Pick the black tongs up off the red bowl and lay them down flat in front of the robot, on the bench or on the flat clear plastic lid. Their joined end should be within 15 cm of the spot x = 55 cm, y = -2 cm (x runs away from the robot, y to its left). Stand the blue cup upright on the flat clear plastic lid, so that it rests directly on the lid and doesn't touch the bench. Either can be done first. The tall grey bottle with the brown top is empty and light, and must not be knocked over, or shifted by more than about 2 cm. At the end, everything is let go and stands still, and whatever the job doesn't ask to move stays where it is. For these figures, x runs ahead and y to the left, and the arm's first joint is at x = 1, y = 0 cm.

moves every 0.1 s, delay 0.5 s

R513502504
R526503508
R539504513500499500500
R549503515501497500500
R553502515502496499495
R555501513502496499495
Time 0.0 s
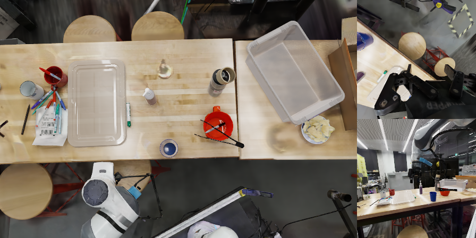C582 R433789225486599495429487430088e532693155

R555501511502495499494
R555501511502495499500
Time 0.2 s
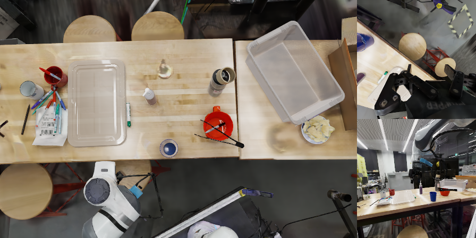C582 R435791226486599494429486431088e532693155

R554501511502494498500
R554502511502494498500
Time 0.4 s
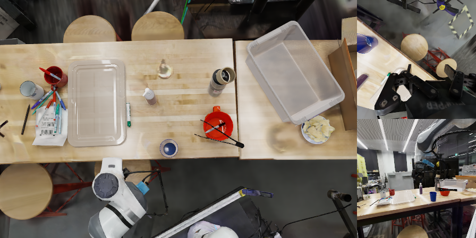C582 R441792229486599494430486430088e534694154

R553502511502494498500
R553502511502494498500
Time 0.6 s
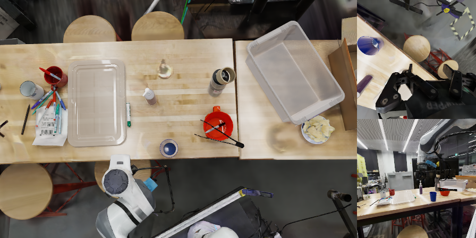C582 R448792232487599494430487429083e536694152

R553502511502494498495
R552502511502493499495
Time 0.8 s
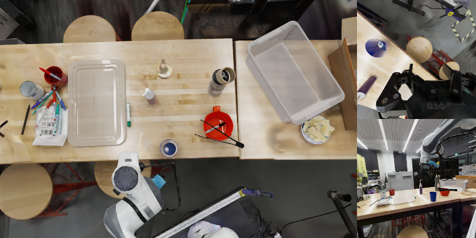C582 R455793234488599494432487428081e539695150

R552502510502493499495
R552502510502493498500
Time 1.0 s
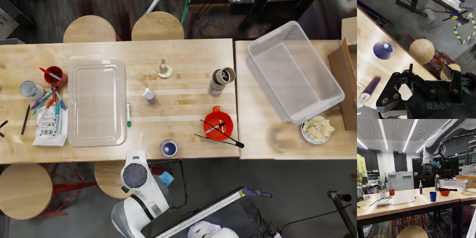C582 R462794236489599494433488426081e540695149

R552502510502493498500
R551502510502493498500
